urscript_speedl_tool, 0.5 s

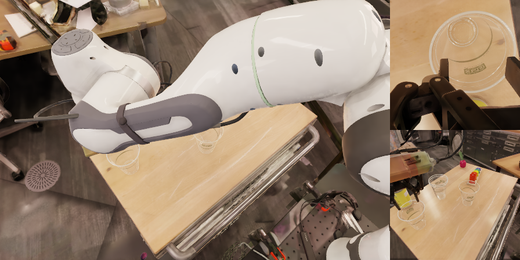R -199 623 347, 0 100 0, -92 0 -38, 56. Camera 768, 0 84 54, 100 0 0

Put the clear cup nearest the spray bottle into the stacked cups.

speedl(in_tool([0.003, 0.006, 0.022, 0.00, 0.01, -0.01]), a=5)
rq_move(91)
